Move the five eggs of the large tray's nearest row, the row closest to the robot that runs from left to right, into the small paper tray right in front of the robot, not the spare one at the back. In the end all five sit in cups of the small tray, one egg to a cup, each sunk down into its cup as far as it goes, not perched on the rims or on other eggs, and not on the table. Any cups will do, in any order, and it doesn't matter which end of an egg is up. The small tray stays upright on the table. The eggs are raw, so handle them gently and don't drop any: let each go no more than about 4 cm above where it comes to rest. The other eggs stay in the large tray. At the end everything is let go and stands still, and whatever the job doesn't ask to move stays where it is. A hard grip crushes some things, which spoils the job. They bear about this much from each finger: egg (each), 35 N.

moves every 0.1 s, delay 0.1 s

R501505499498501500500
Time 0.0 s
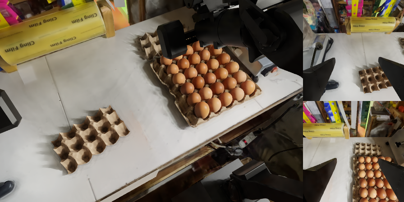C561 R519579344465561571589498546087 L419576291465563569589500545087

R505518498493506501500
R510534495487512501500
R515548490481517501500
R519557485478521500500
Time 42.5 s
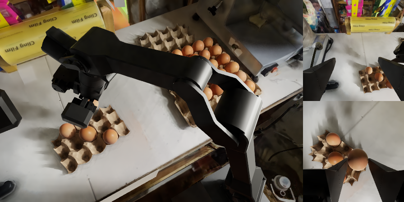C561 R459624319470595512528497596041 L419576291465563569589500545086

R501516499
R501511500
R500510499
R500513500
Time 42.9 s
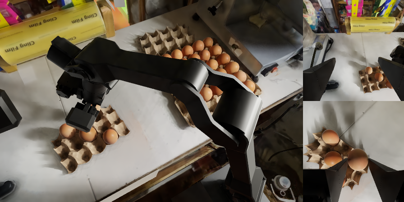C561 R459629319470595512528497596041 L419576291465563569589500545086

R501515500
R501515499
R500513499
R500512500
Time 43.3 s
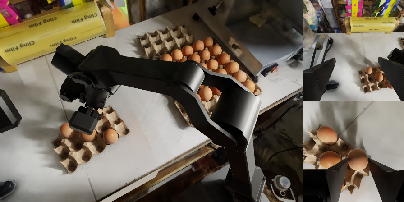C561 R459634319470595512528497596041 L419576291465563569589500545086

R500508500
R501505499
R501503500
R500502500500500500518
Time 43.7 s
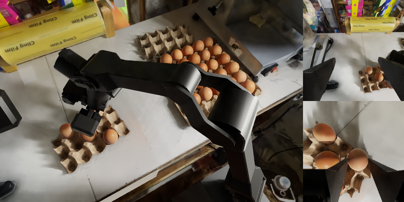C561 R460637319470595512528497596041 L419576291465563569589500545086

R500501500500501500518
R500501500500500500510
hold
hold
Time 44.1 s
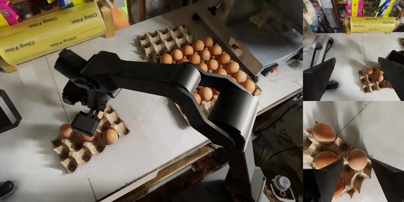C561 R459637319470595512528497596057 L419576291465563569589500545086

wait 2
R500495500
R500489500
R500484500
R500484500
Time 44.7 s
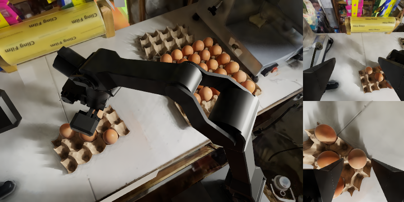C561 R459635319470595512528497596057 L419576291465563569589500545086

R500484500
R500489500
R499494500
hold
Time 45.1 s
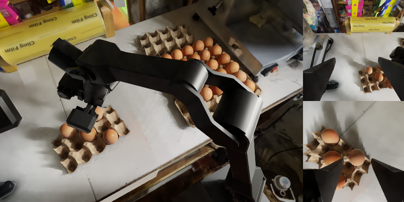C561 R459630319470595512528497596057 L419576291465563569589500545086

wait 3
R503500504500502500500
R511500513500505499500
R523498524500510499500
R535497536500514500500
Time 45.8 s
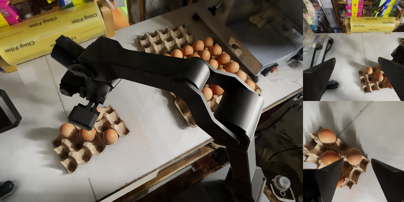C561 R462629322471595513532497595057 L419576291465563569589500545086

R548498544499519500500
R559497548500522500500
R570496548500525500500
R580497546500528500500
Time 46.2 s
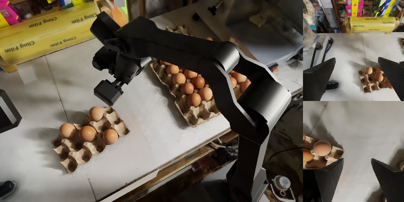C561 R485628342477595521559497580057 L419576291465563569589500545086

R589498541500530500500
R594498532500531500500
R597499522500531500500
R597500512501532500500
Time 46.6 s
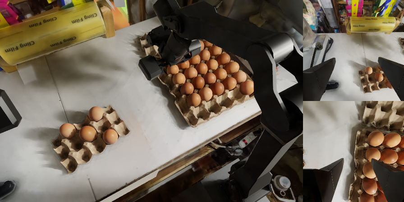C561 R521627356488595529588497548057 L419576291465563569589500545086

R594501502501531500500
R589502494500530500500
R582502486500529500500
R574502481501527500500
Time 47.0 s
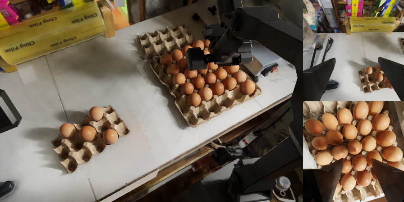C561 R552628355500595531599496512057 L419576291465563569589500545086

R562503477501524500500
R551503478500520500500
R540503480500516500500
R528502484500512500500
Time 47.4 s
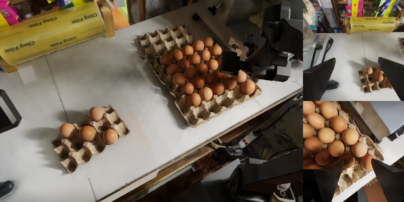C561 R578629346511595530597496478057 L419576291465563569589500545086

R516501490500507500500
R506500496500503500500
hold
hold
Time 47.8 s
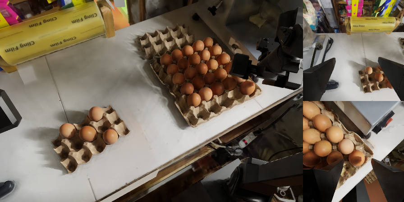C561 R581629344513595529596496472057 L419576291465563569589500545086

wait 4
R500506500
R500512499
R500515499
R501515500
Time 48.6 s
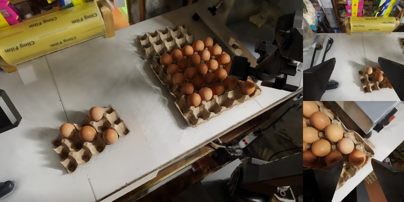C561 R581632344513595529596496472057 L419576291465563569589500545086

R501516500
R501513500
R500508500
R500505500
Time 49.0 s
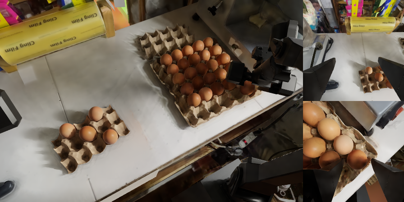C561 R582637344513595529596496471057 L419576291465563569589500545086

R500502500500500500495
R500501500500500500495
R500500500500500500492
R500499501500500500492
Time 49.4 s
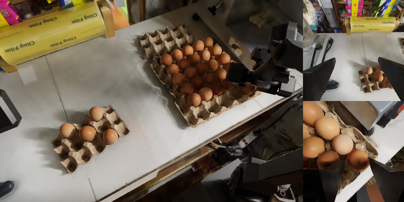C561 R582638344513595529596496471050 L419576291465563569589500545086

R500499501501500500495
R501500501501500500492
R500500500500500500495
R500500500500500500492
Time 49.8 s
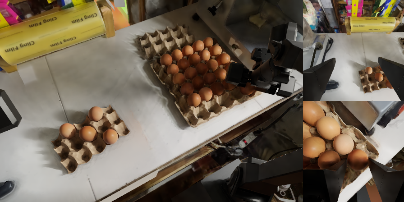C561 R581638344512595530596497472042 L419576291465563569589500545086

R501499500500500500493
R500500500500500500495
R500500500500500500506
R500494500
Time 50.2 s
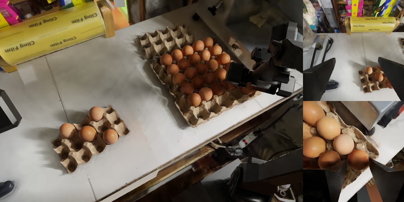C561 R581638344512595530596497472041 L419576291465563569589500545086

R500488500
R500485500
R500484500
R499484501
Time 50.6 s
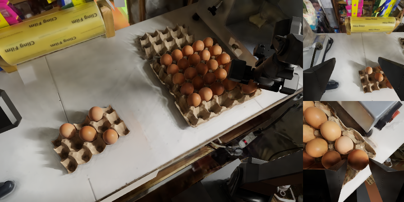C561 R582633344513595529596496471041 L419576291465563569589500545086

R499485500
R499485500
R499484500
R499484500
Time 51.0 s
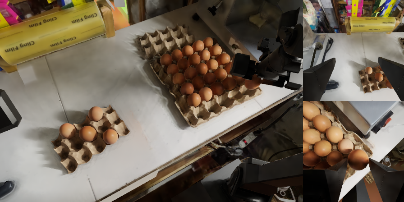C561 R582627344513595529596496471041 L419576291465563569589500545086

R499485500
R500485500
R499484501
R499490501
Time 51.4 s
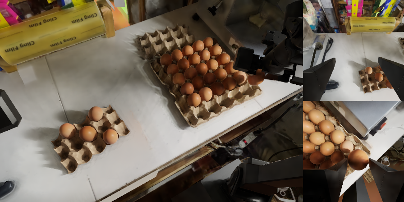C561 R582622344513595529596496471041 L419576291465563569589500545086

R499497500
hold
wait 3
R496500502500499500500
R487500506500494500500
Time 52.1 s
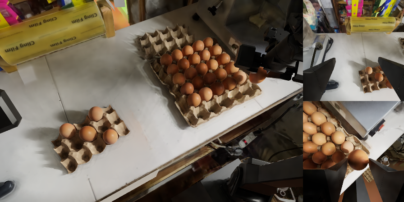C561 R581620344512595529596496472041 L419576291465563569589500545086

R474499512500488500500
R460498516500483500500
R447498517500478500500
R435499516500474500500
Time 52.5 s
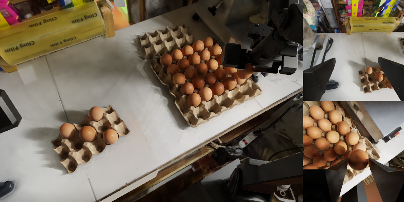C561 R570620349508595531599496489041 L419576291465563569589500545086

R424499513500470500500
R416500506500468500500
R409499498500466500500
R407500488499465500500
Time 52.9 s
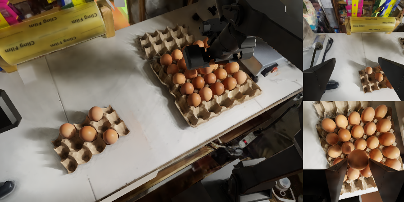C561 R536620352492595531593496536041 L419576291465563569589500545086

R405500478500465500500
R409500469500466500500
R415501461500467500500
R423501456500469501500
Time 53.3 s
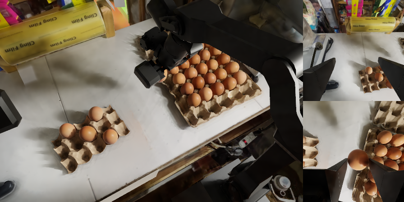C561 R504620342480595525570496571041 L419576291465563569589500545086

R434502453500472500500
R445501454500475500500
R457500460500480500500
R469501469500485500500
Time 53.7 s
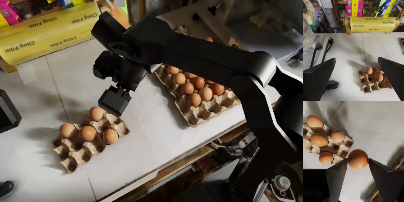C561 R480620324472595515539496592041 L419576291465563569589500545086

R482501481500491500500
R493501493500497500500
R498499499
hold
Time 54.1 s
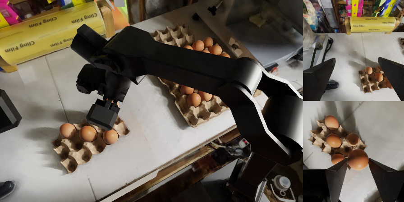C561 R474621318471595512528496596041 L419576291465563569589500545086

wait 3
R500506499
R501513499
R501515500
R500515500
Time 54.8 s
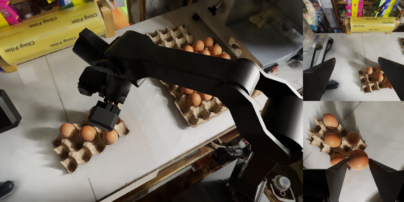C561 R474625318471595512528496596041 L419576291465563569589500545086

R500515499
R500511499
R500511500
R501513500
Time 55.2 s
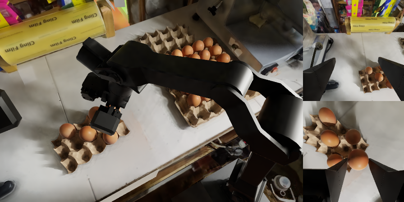C561 R474629317470595512528496596041 L419576291465563569589500545086

R501516499
R501515500
R500515500
R500510500
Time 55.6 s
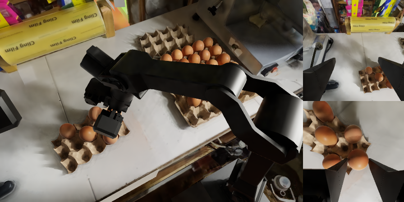C561 R475635317471595512528496596041 L419576291465563569589500545086

R500506500
R500504500
R500502500500500500517
R500501500499500500517
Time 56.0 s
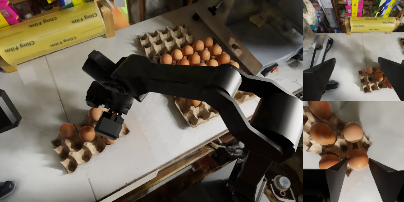C561 R475637317471595512528496596047 L419576291465563569589500545086

R500500500500500500511
hold
hold
hold
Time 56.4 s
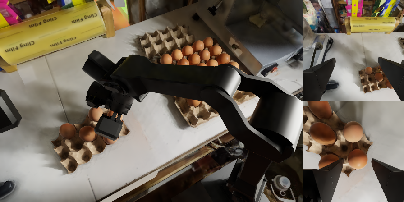C561 R475637317471595512528497596058 L419576291465563569589500545086

hold
R500494500
R500488500
R499484500
R499484500
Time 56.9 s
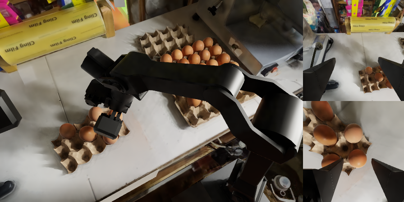C561 R474634317471595512528497596058 L419576291465563569589500545086

R500485500
R500486500
R501486499500500500528
R502485499500500501528
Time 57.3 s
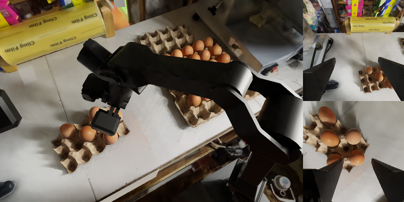C561 R474629317471595512528497596064 L419576291465563569589500545086

R503485499500500500515
R502485499
R503485499
R502485499
